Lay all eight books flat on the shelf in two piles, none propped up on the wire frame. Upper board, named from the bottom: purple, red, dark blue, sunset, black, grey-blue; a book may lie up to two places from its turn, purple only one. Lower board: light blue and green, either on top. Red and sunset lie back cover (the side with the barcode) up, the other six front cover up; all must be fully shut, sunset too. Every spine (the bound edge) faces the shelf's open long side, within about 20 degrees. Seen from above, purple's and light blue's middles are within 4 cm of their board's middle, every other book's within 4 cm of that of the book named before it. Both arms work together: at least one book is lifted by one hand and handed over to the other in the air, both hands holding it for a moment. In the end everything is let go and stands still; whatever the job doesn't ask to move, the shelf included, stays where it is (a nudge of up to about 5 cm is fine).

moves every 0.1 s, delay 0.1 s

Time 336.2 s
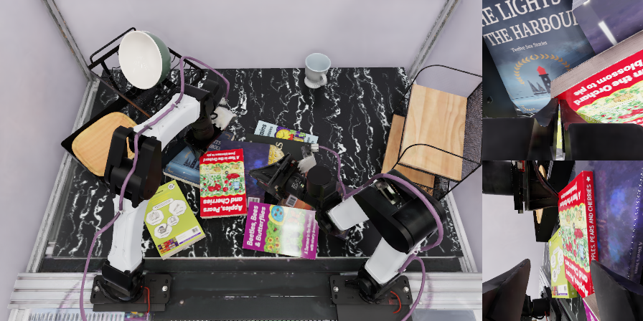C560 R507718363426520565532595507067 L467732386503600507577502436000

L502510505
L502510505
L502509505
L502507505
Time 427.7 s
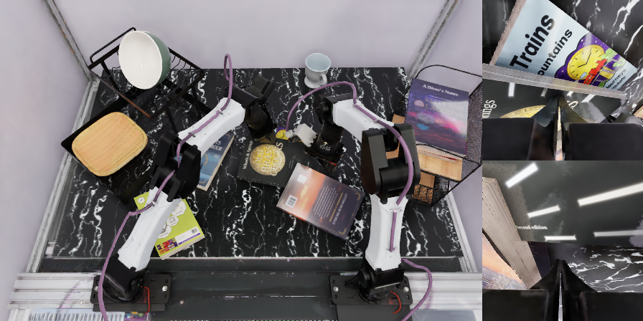C560 R562740375490598485550518584000 L522733401535590526587459527000

R499505501 L492514500
R499503500 L491516499
R499502499 L491514499
R499502499 L490513498498499502500
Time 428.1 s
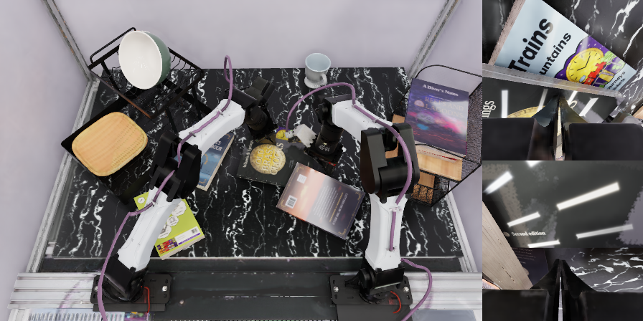C560 R562741376490598486550518585000 L523735402536589527586457526000

R499502499 L490512498498499503500
R499502499 L490512498498499503500
R499502499 L490512498498499503500
L490512498498499503500
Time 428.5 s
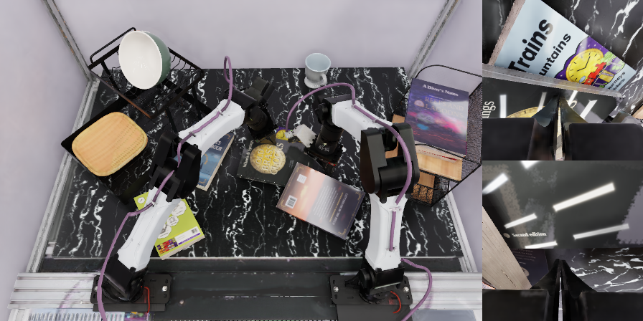C560 R562741376490598485550518585000 L523735402536589527586457526000

L490512498498499503500
L490511498497499503500
L491511498497499504500
L491511498497499504500
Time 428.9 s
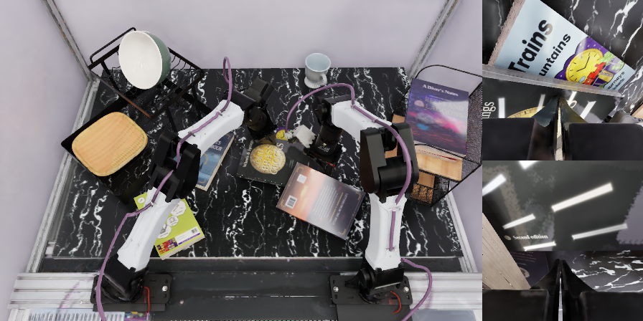C560 R562741375489598485550518585000 L523735402537588528586456526000

L491510498497499504500
L491510498498499504500
L492510498498499504500
L492510498498499503500
L492509499498499503500
L492509498498499503500
L493509498498499504500
L492509498498499504500
L492509498498499503500
L492509498498499503500
L493509498498499504500
L493509498498499504500
L492509498498499504500
R497501492 L492509499498499504500
R493501483 L493509498498499504500
R491501479 L493509498498499504500
R490494484 L492509498498499504500
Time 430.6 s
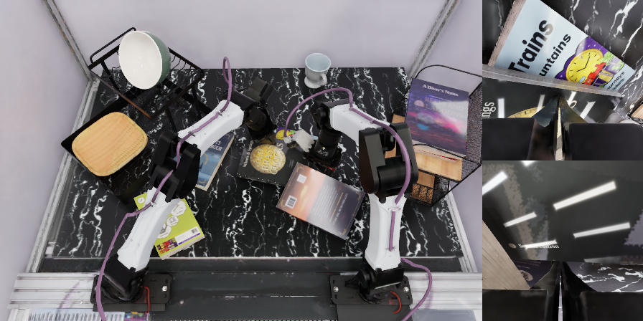C560 R561744372490598483549520585000 L523735402538588528586455526000

R490492484502502501500 L492509498498499504500
R487492477500503502500 L493509498498499504500
R484492470498502502500 L493509498498499504500
R481492463496502503500 L493509498498499504500
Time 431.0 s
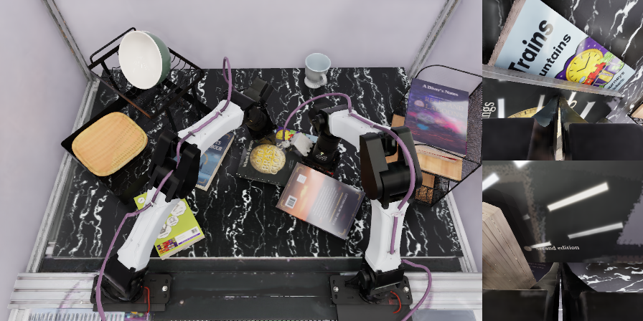C560 R561744371492599489549514586000 L523735402538588528586455526000

R480493459493501503500 L493509498498499504500
R481494459492501503500 L493509499499499503500
R483494461491500503500 L495508499499499503500
R483494459490498503500 L495509500500499503500
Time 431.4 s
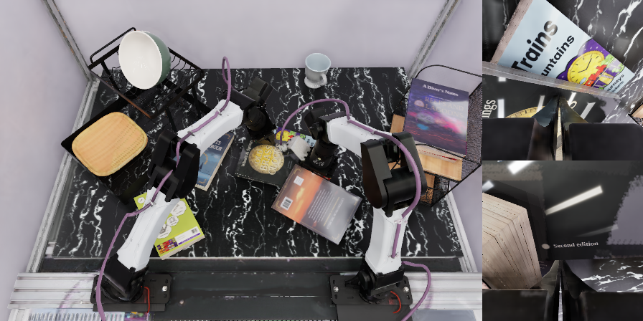C560 R558743368491599493550510586000 L522735401537589527586456527000

R483494458489497502500 L496508500500500503500
R484495457488496502500 L497508501
R485495456488496502500 L498508501
R487496458487496502500 L499508502
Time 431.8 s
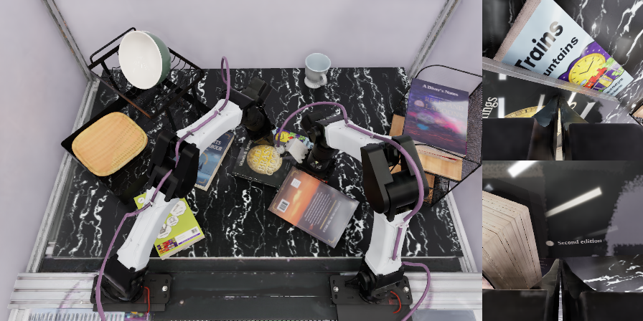C560 R556743366491599495551509586000 L521735401536590526586457528000

R487496457487496502500 L500508502
R487496456487495502500 L501508502
R487496455487495502500 L501508502
R488496456486494502500 L501508502
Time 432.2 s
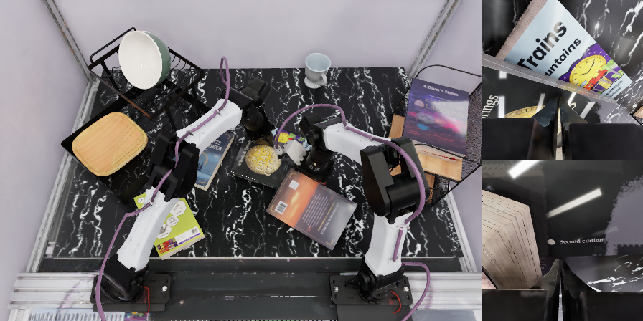C560 R554743364491600496551508586000 L521735401536590525586458529000

R490496458486495502500 L502508502
R493496464487496501500 L502508502
R499493481493499501500 L502508502
R502493490496501501500 L502508502
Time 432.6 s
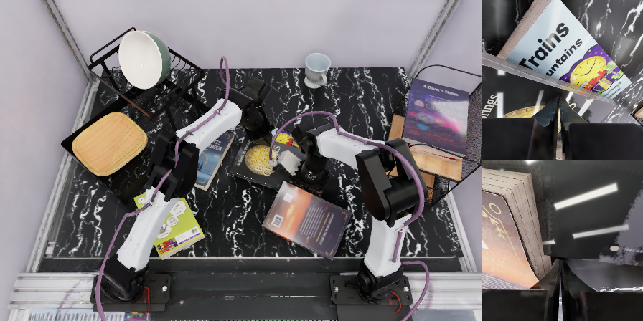C560 R551743355490599486546517587000 L520735401535590525586458529000

R502494493 L502508502
R502494493 L502508502
R502494494 L502507502
R501495496 L502507503
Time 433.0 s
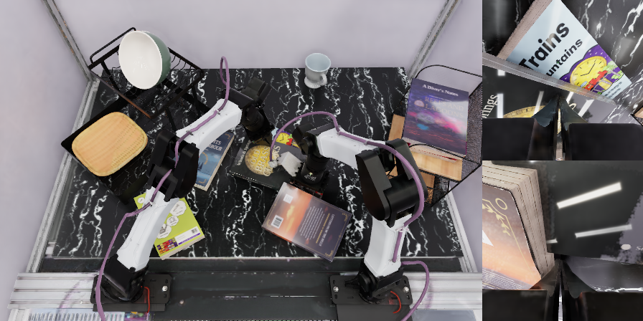C560 R551743354490598484546519587000 L520735401535590525586458529000

R501496499 L502507502
R500497500 L502507502
L502507502
L502507502
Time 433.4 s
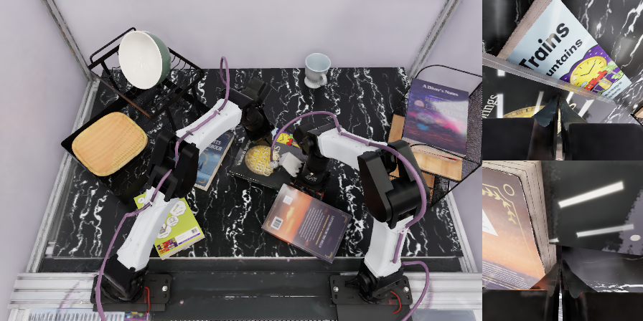C560 R551742353489598483546520587000 L520735401535590525586458529000

L502507502
L502507502
L502507502
L502507502
L502507502
L502507502
L502507502
R501501506500501500500 L502507502
R502501511500503500500 L502507502
R499500514501504500500 L502507502
R496500516501503499500 L502507502
R493501516 L502507502
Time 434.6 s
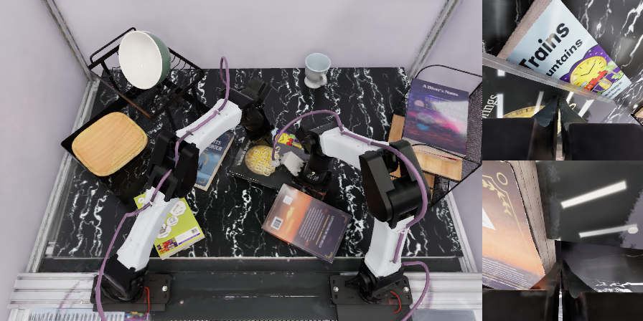C560 R551741353488598482548521585000 L520735401535590525586458529000

R494504512 L502507502
R496506508 L502507504
R497506506 L502507506
R494506502 L502507508
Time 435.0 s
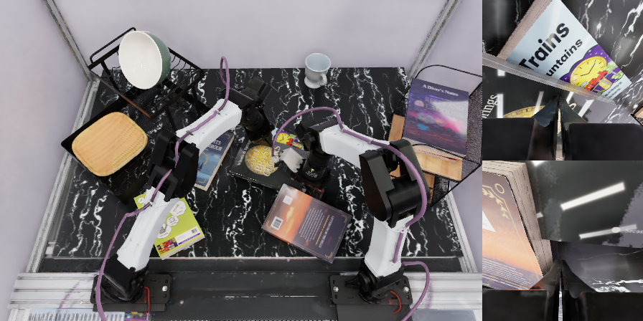C560 R551740355488598484549520585000 L520735401535590525586458529000

R492506499 L501507510
R489506495500498499500 L501507511
R489506493500497499500 L501507512503500501500
R490506493501497499500 L501507513503500500500
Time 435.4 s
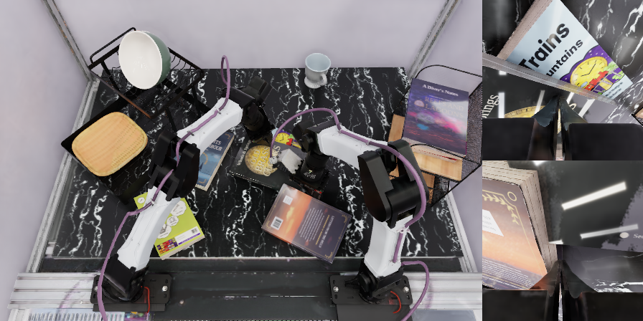C560 R549740353488598483549521585000 L520735401534591524587460529000

R491505495 L501507514504500500500
R491504496502498499500 L501507514504500500500
R491502498502498500500 L501507513504500500500
R490501497503498500500 L501507513504500500500
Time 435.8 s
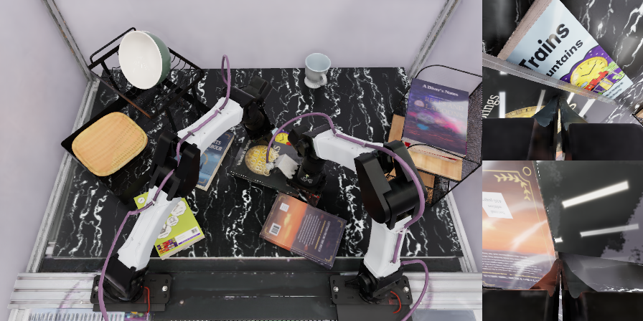C560 R548742351489598481547522585000 L520735401534591523587460529000

R490501496502498500500 L501507513504499500500
R492502497 L501507513504499500500
R494502499 L501507513504499500500
R496503500 L501507513504499500500
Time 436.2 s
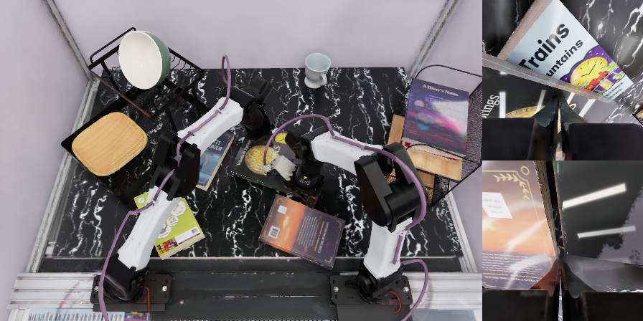C560 R546741350489598482545521587000 L520735401534591523587460529000

R496503500 L501507513504499500500
R496503500 L501507513504499500500
R496502500 L501506513504499500500
R497502500 L501507513504499500500
R499502500 L501507513504499500500
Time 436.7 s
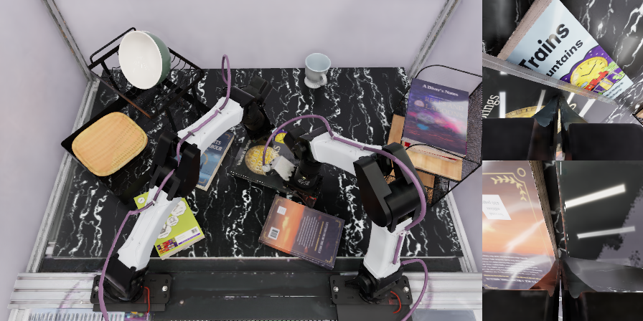C560 R545741350489598483545520587000 L520735401534591523587460529000

L501507513504499500500
L501506513504499499500
L501507513504499500500
L501507513504499500500
L501507513504499500500
L501507513504499499500
L501507513504499499500
L501507513504499500500
L501507513504499500500
R504501506 L501504508504499499500
R506501512 L501500502504499499500
R506501512 L501494502504499500500
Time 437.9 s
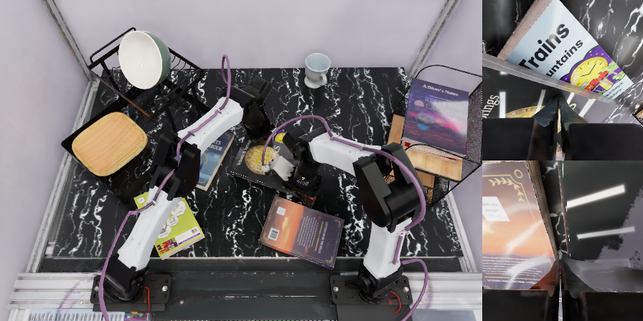C560 R545742350489598483545520587000 L520735401534591523587460529000

R505500511 L501488502504499500500
R503496511 L501481503503499500500
R501494512 L501474502503499500500
R501482513503499501500 L501461502503499500500
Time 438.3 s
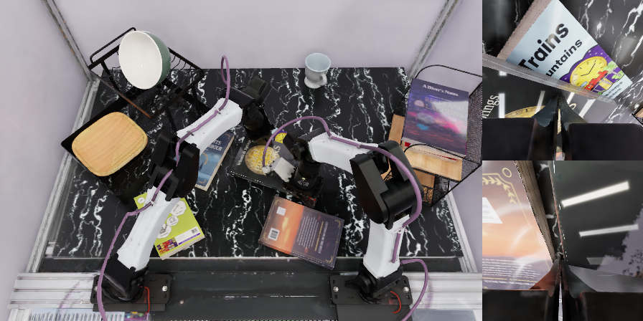C560 R546743349490598481546522586000 L520735401534591524587460528000

R502469513503499501500 L503449502503500499500
R502459513 L509450503503501496500
R504453509 L514452503505502492500
R506448500505498501500 L516459500505503491500
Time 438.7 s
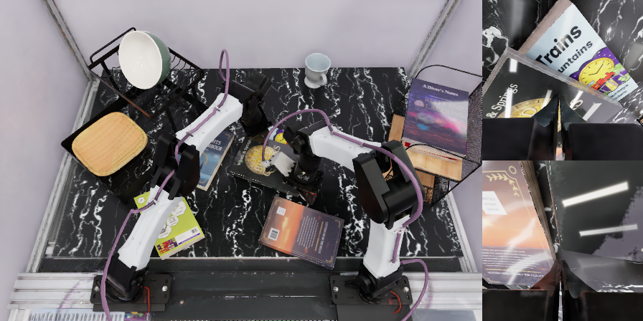C560 R545738352490598481546522586000 L516732401526594523589468531000

R508445492507496501500 L517464499504503491500
R509456490507496501500 L519464501505503490500
R510465481509493500500 L520456497506505486514
R510475472511490500500 L521451492506508483508
